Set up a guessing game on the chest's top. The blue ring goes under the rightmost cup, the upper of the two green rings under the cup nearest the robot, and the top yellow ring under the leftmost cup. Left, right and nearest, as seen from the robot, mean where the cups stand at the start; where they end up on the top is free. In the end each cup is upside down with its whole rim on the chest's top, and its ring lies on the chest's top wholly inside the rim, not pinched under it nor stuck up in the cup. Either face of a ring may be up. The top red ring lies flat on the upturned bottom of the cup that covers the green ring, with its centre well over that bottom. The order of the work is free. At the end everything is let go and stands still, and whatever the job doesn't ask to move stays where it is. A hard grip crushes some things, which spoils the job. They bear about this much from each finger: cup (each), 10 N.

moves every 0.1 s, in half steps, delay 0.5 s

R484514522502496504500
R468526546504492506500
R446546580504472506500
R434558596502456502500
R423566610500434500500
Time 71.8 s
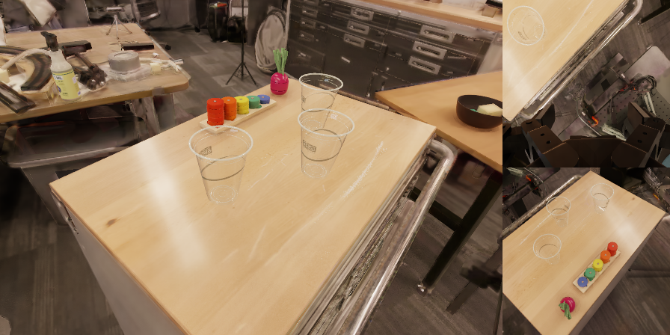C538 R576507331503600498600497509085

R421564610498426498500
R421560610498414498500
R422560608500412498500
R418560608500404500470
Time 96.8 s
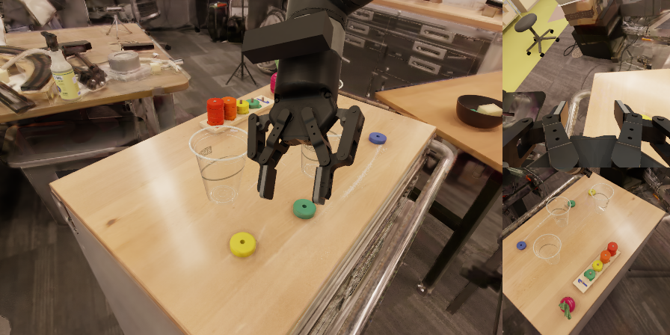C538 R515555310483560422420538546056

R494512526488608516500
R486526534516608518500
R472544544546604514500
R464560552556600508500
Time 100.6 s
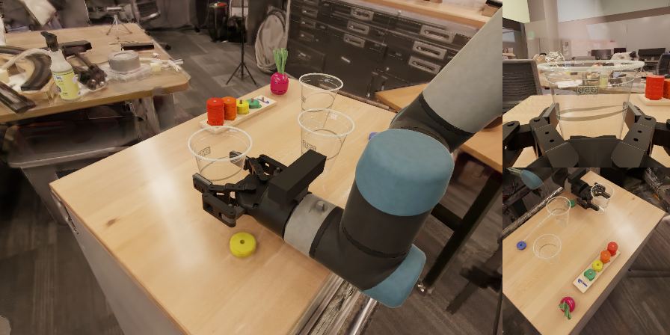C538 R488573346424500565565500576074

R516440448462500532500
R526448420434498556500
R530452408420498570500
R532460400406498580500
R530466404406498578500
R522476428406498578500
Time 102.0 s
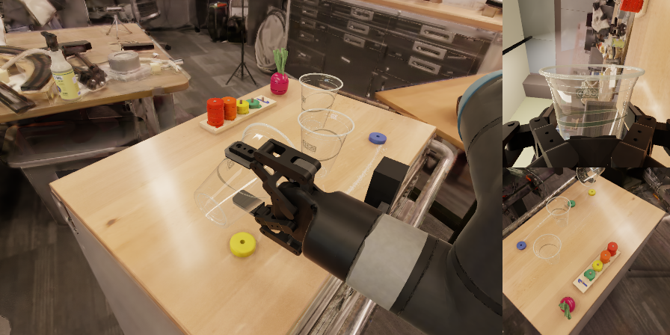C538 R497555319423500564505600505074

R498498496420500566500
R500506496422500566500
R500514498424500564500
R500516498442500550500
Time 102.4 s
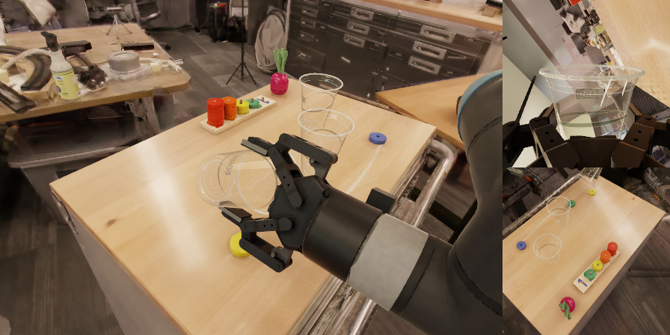C538 R498555319423501564465583457074

R500514498460500534500
R500508498482500514500
R500504498492498506500
hold
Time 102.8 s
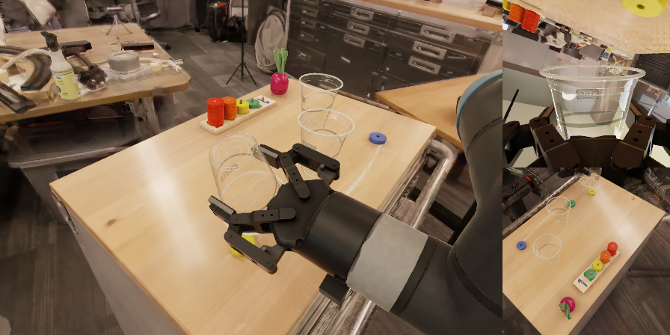C538 R497556319423500564440532427074

hold
hold
hold
hold
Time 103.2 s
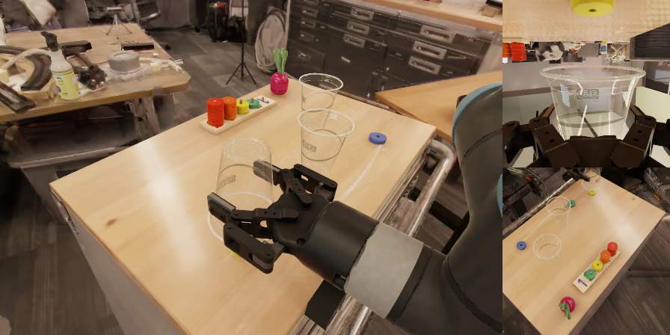C538 R497558319423500564436502423074

R500508498
R500518498
R500540498
R500556500
R500562498
R500556498
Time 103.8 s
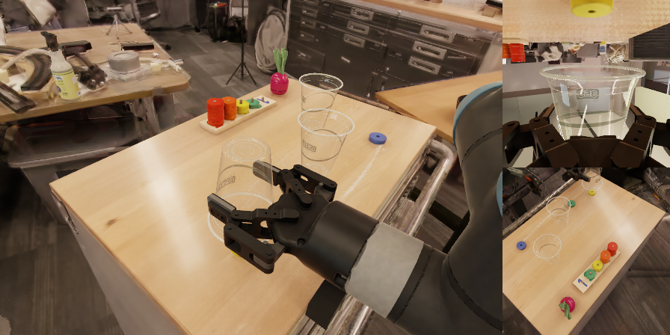C538 R497559319422500563437501422074

R500540498
R502528500
R500514500
R500508500
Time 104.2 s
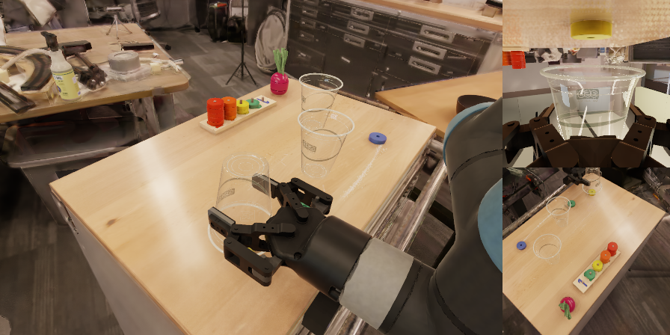C538 R497565319422500563437501422074

R500504500500500500511
R500502500500500500511
R500502500500500500510
hold
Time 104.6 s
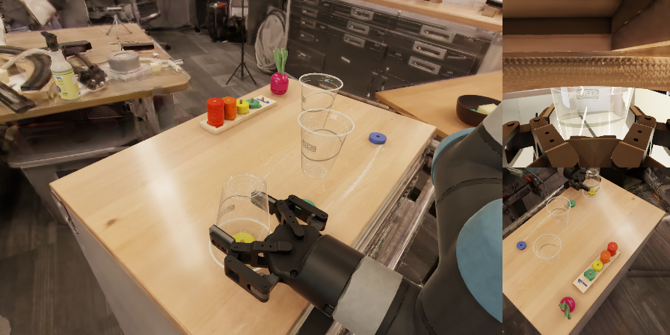C538 R497572319422500563437501422074

hold
hold
hold
R506474496
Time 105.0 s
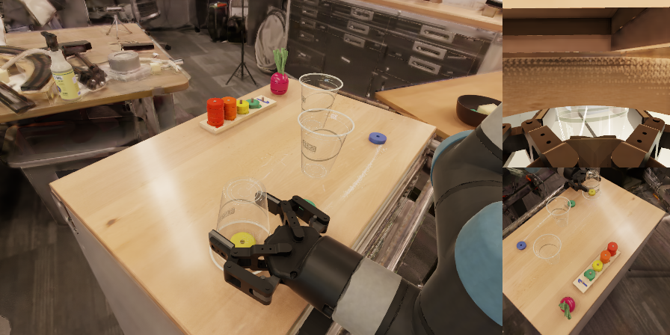C538 R497572319422500563437501422085

R510448492
R522408480508500494500
R530388472516500488500
R544400462542500466500
R550430458564500448500
R550478462582500432500
R546504468586498430500
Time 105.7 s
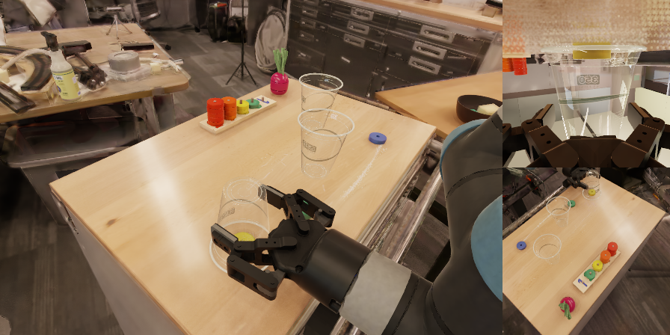C538 R499567318422500563437502422085

R538522486586498428500
R534520496586498430500
R526508520586500430500
R526500532588500430500
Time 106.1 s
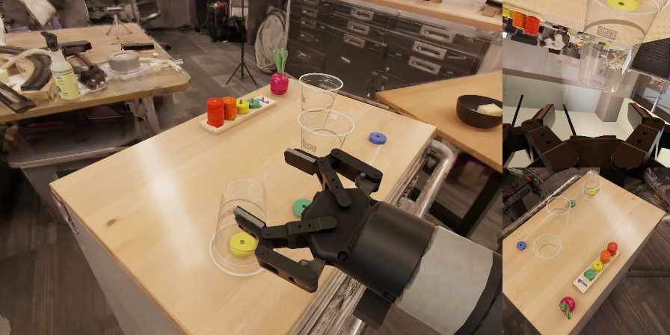C538 R506552312423500563441538428085

R526492552588500430500
R532492560586498430500
R542498576586498430500
R554504582586500430500
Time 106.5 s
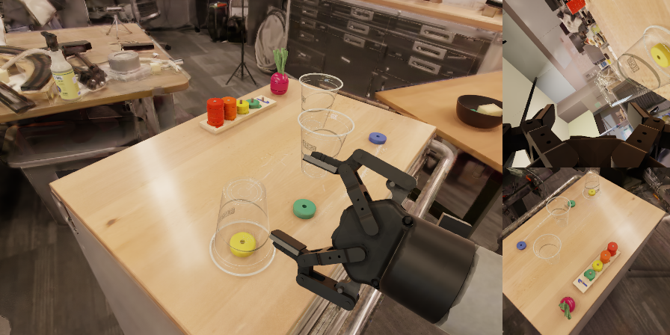C538 R513554310422501563471589464085

R572522590588500432500
R584532592586500432500
R594548592586498432500
R594554590584500432500
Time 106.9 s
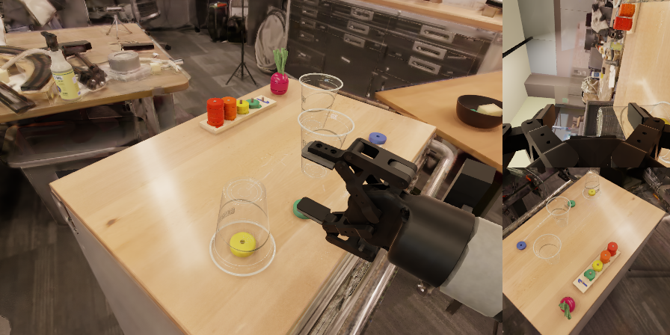C538 R518554319422501562514597517085

R584554576574500442500
R572548566564500450500
R538530546538500470500
R512518534522500482500
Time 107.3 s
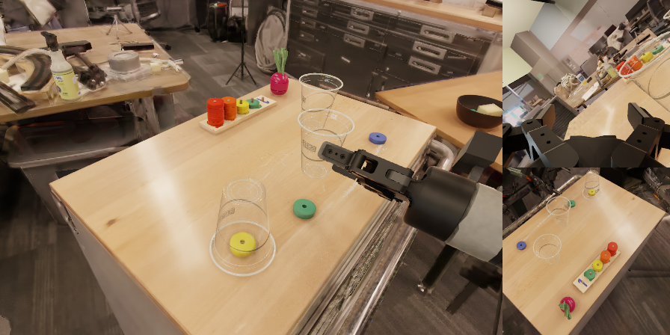C538 R530558335422500562550560563085

R494504516506500496500
R498502506
hold
hold
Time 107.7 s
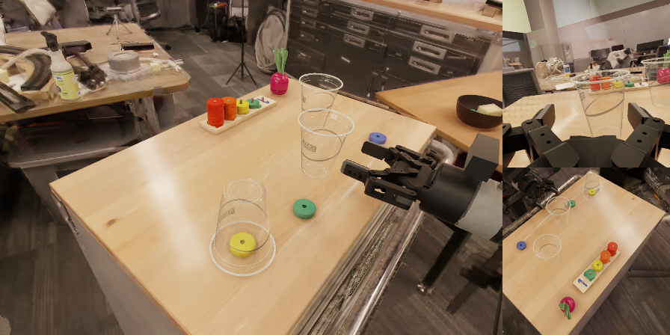C538 R545567349421500562562507578085

R498518506
R496536512
R484532518
R472514520
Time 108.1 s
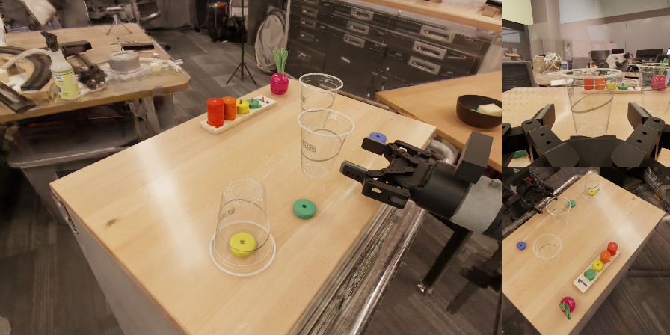C538 R545569352421500562562500579085

R450498534
R436498546
R436498548
R448498540
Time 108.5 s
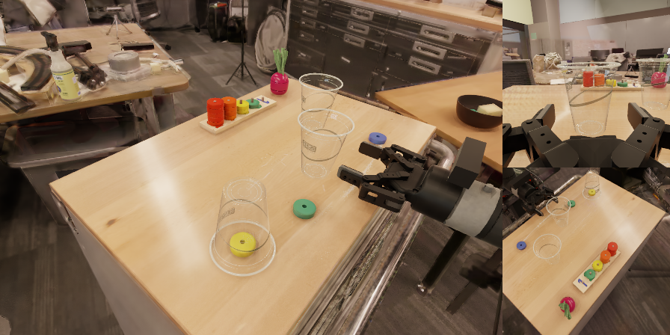C538 R545573353421500562562500579085

R472498522500500500489
R488498508500500500489
R498500498500500500491
hold
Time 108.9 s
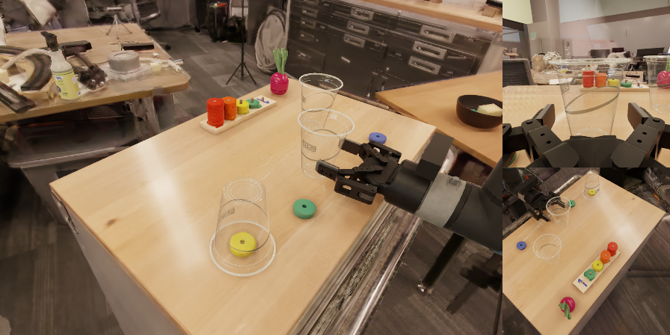C538 R536574360421500562562500579085

hold
hold
hold
R500474498
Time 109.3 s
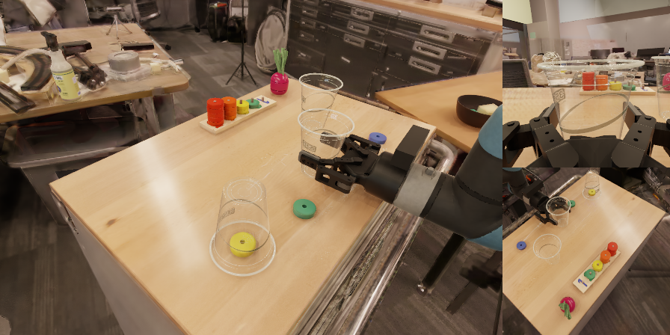C538 R531573363421500562562500579074

R498450496
R490434472480500516500
R482440450462500530500
R474448422432502554500
R470454412416502566500
R468464406404502578500
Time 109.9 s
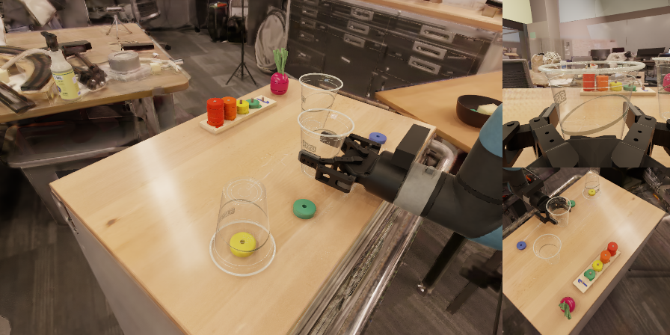C538 R531571363421500562562500579074

R470470410406502578500
R478480430406502576500
R484484450406502576500
R494492478410500574500
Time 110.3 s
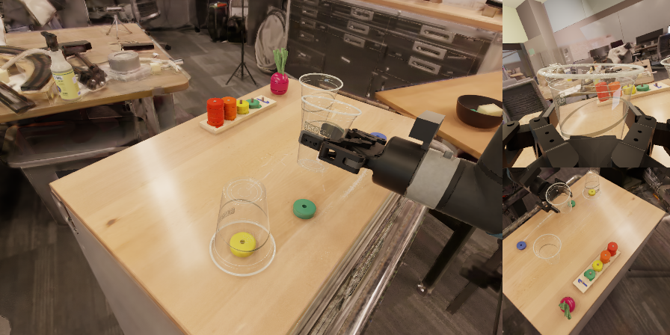C538 R527561354422500562558535573074

R496496490416500570500
R500498500420500566500
R500500500420500566500
R500498500420500568500
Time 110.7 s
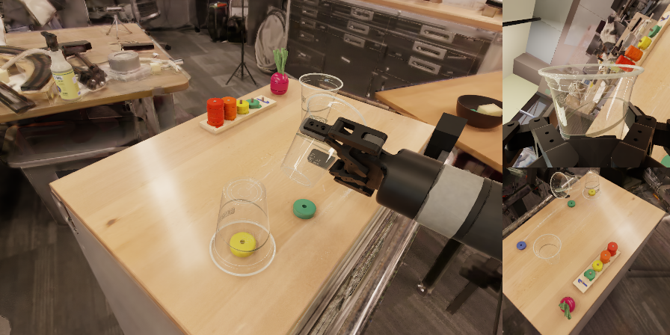C538 R522556339423500563527591533074

R500498500420500566500
R502502500420500566500
R502504500420500566500
R500510500422502566500
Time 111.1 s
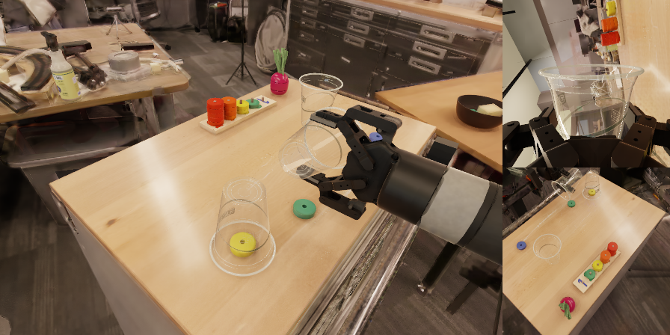C538 R522555337423501563484597480074

R500516502422500564500
R500518500442500548500
R502516502460500532500
R502510500484500512500
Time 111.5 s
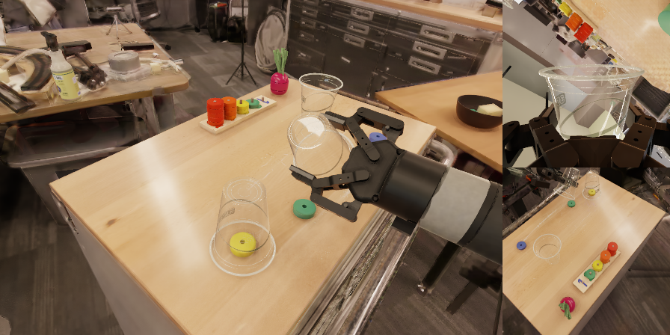C538 R522555337422500563450560438074

R502506500492500506500
hold
hold
hold
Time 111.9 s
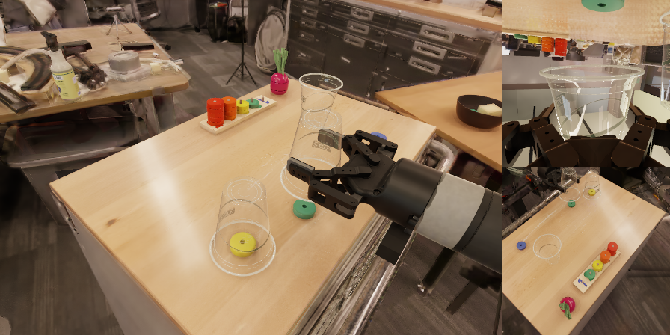C538 R522557337422500563437509423074

hold
R500512500
R500522500
R500542500
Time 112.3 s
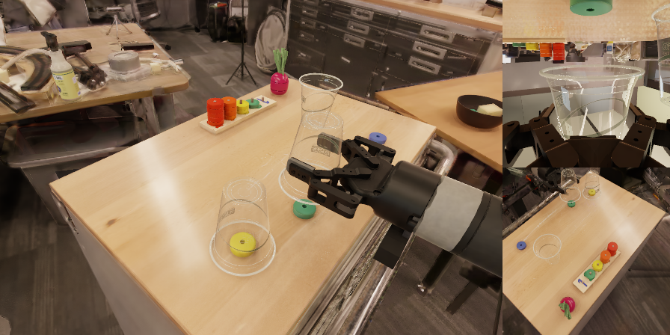C538 R522558337422500563437502422074

R500554500
R500558500
R502554500
R502538500
R502526500
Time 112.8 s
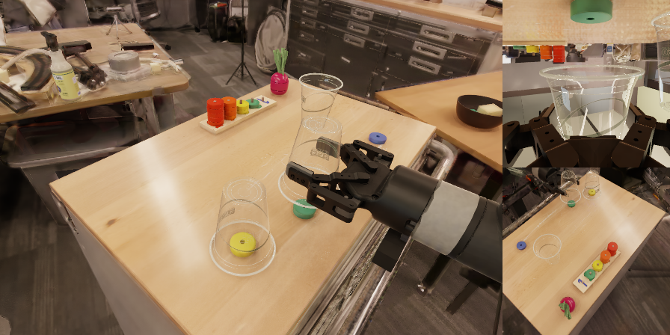C538 R522561337423500563437502423074

R500510500
hold
R500500500500500500511
R500498500500500500511
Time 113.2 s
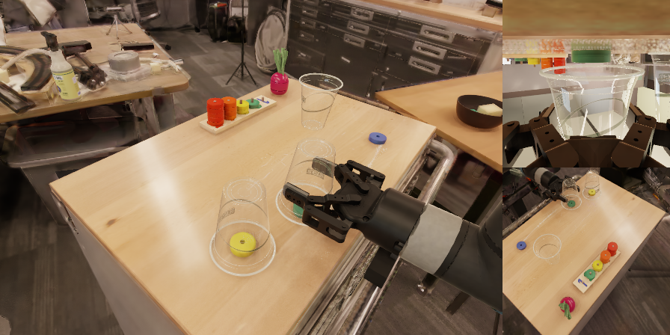C538 R522570337422500563437502423074

R500498500500500500509
hold
hold
hold
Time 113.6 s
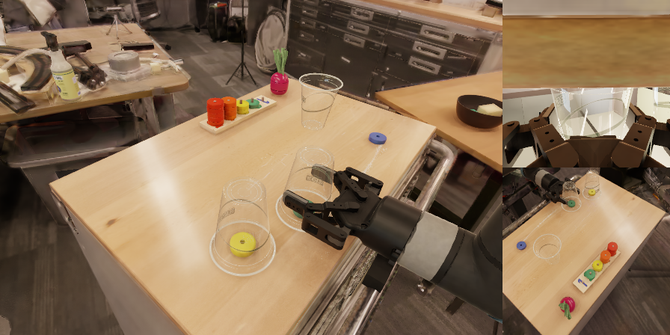C538 R522573337423500563437502423075

R504470496
R510444492
R518398484514502490500
R522376478526502480500
R522376482554502454500
R520396488572502438500
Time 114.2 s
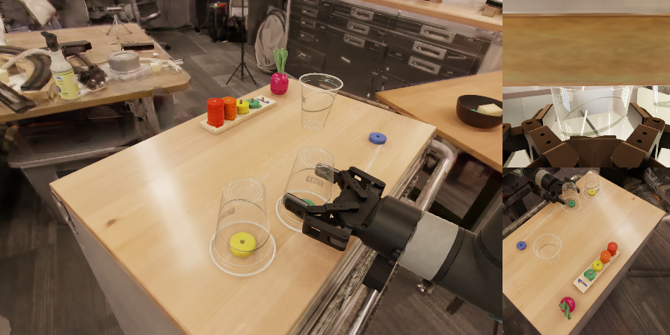C538 R522572337422500563437502422085

R518432504588504424500
R520450518590504424500
R528474546590506422500
R534482562588504422500
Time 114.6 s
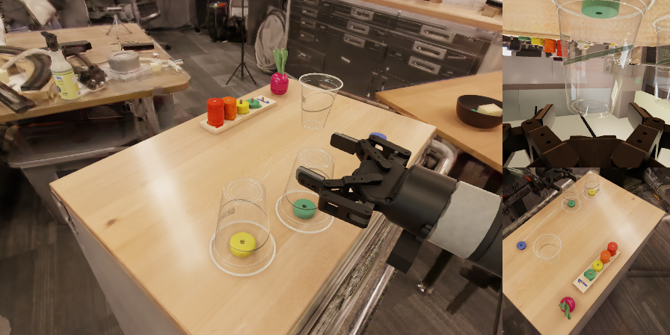C538 R525555334423500564437516424085

R544498586586504422500
R552508598586504420500
R559526612586506420500
R563538616586506418500
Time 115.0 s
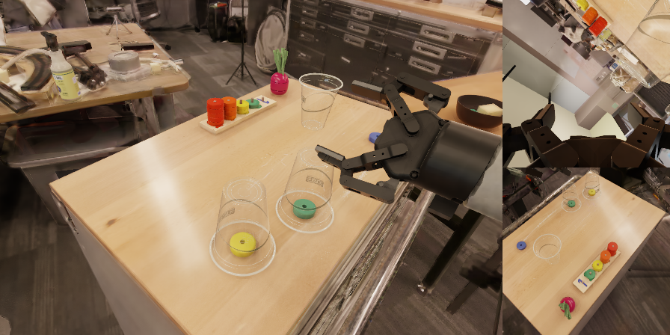C538 R529542335425500566457575450085

R565558616586504418500
R565568614586504416500
R560580604584504416500
R554584596584506416500
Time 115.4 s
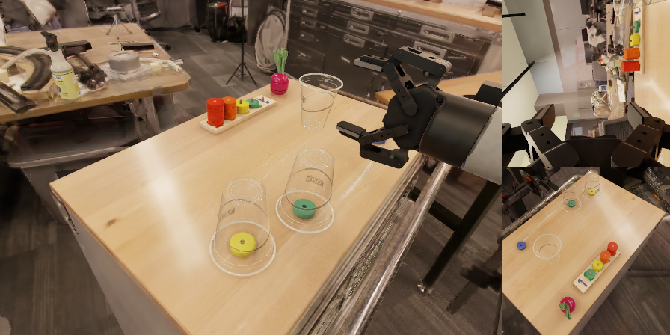C538 R537542351426500568502600502085

R542584582578504422500
R532578576572504426500
R510552558546502450500
R494532546526502472500
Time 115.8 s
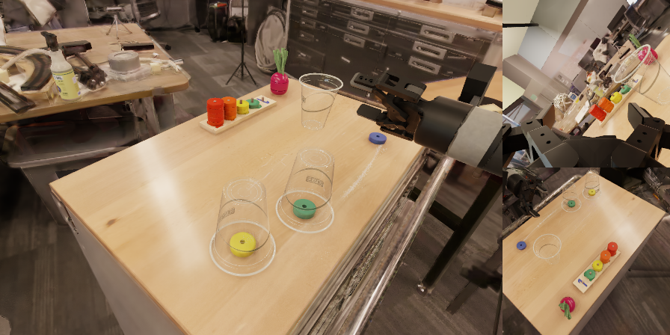C538 R548552371429500570549571550085

R490510524508500492500
R496506510
hold
hold
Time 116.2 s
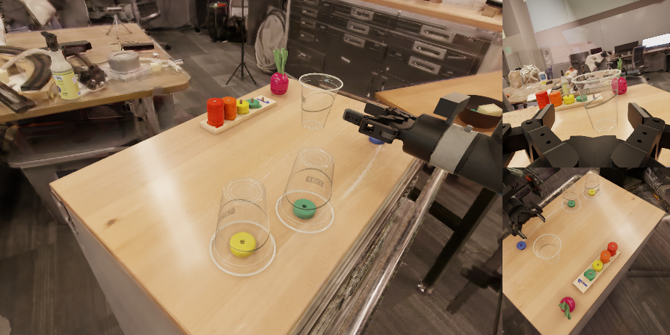C538 R555566386430500572571511569085

hold
R484508518
R468516536
R456524548
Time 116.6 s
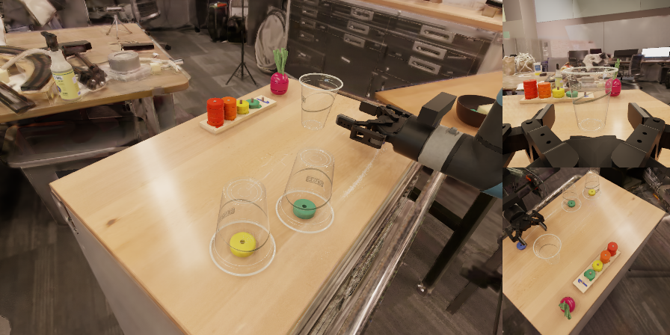C538 R554569390431500572572500569085

R458526546
R450518550
R444510556
R448502550
R458504542
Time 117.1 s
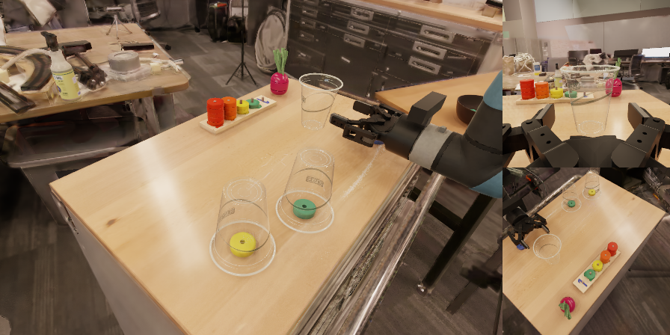C538 R551570394431500572572500569085

R476502520500500500489
R488502508500500500489
R498502498500500500491
hold
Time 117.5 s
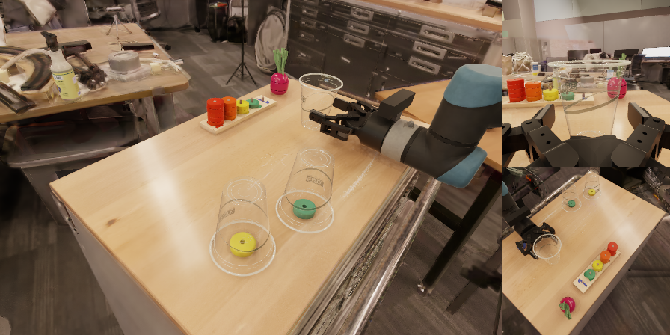C538 R542573404431500572572500569085

hold
hold
hold
R502476498
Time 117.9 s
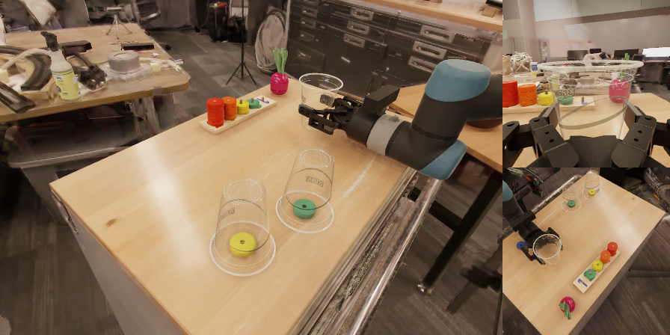C538 R538573408431500572572500569074

R506450498
R536434484482502518500
R564440474466502536500
R600448456440504564500
R616454453428504578500
R622462449418504590500
R618468453418504590500
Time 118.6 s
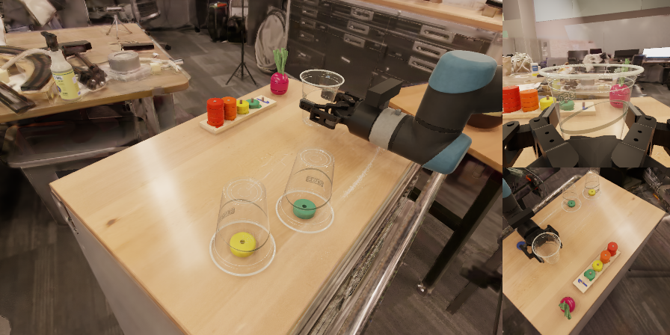C538 R538568407431500572572501569074

R588476462418502590500
R564480474420502590500
R530490488424502586500
R514494494428502582500
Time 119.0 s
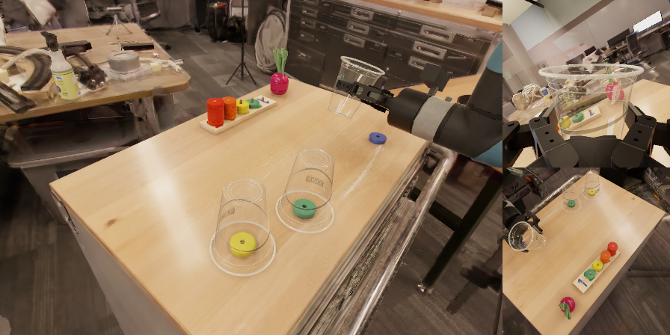C538 R555559400432500573563553558074

R502498500430500578500
R502498500430500578500
R502498500430500578500
R502498500432502578500
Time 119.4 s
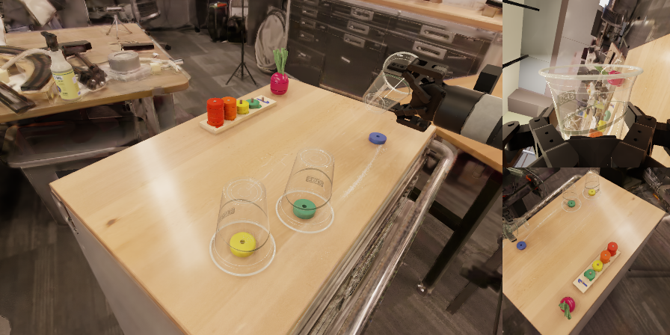C538 R570555393433500574519597516074

R502500500432502578500
R502502500432500578500
R500510500432500576500
R502516500434500574500
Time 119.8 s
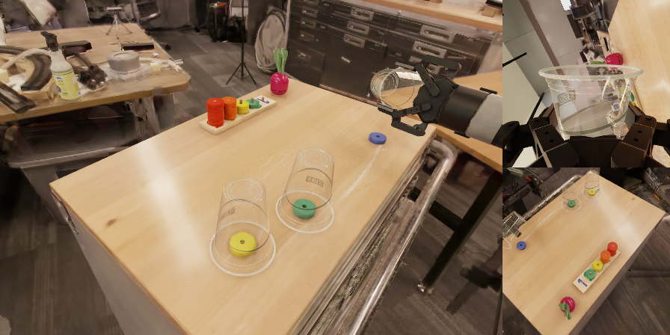C538 R571555393433501574470591472074

R502518498450500556500
R502516498464500540500
R500510498484500518500
R502504500492500508500
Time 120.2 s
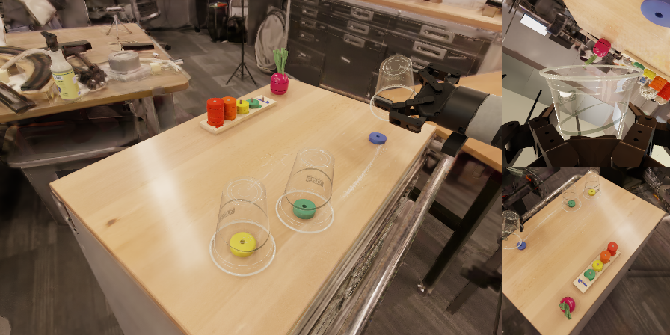C538 R571555393433500574434547441074

hold
hold
hold
hold
